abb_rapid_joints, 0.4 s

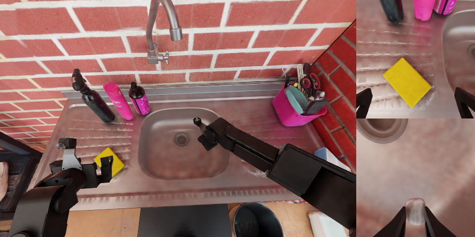R joints -23 21 59 -82 -34 -11 75, 456 -98 -27, 3 3 -100, 62 -79 -1, 22. L joints -35 -10 15 132 17 0 -57, 335 294 152, 67 4 -74, 7 -100 1, 99. Torso joints 0. Base. Camera 222 27 598, 51 2 -86, 1 -100 -1
T_ROB_R: MoveAbsJ [-22.7,21.1,59.4,-81.7,-33.9,-10.8,75.0], vmax, fine, tool0;
T_ROB_R: g_MoveTo 21.5;
T_ROB_L: MoveAbsJ [-34.8,-10.1,15.0,131.7,17.3,0.0,-56.7], vmax, fine, tool0;
T_ROB_L: g_MoveTo 99.2;
Set_torso [0.0];
Set_base [0.0,0.0,0.0];

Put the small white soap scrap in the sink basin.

T_ROB_R: MoveAbsJ [-22.1,18.2,60.9,-69.7,-33.9,-8.2,67.0], vmax, fine, tool0;
T_ROB_R: g_MoveTo 10.7;
